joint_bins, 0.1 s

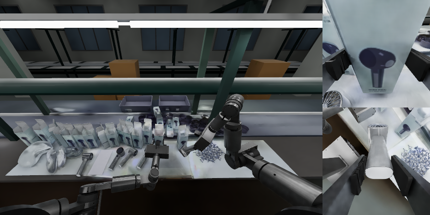R joints 152 -83 -104 -103 33 147 -2, 462 -204 331, 19 22 -96, 78 -63 1, 35. L joints 54 99 -15 -42 49 68 -103, 659 23 137, 97 -6 -22, -6 -100 0, 69. Torso joints 81. Base. Camera 53 -1 860, 84 0 -55, 0 -100 0

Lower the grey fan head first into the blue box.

142 125 119 145 141 132 140 0 131 124 132 116 127 125 133 176 128 128 128 128
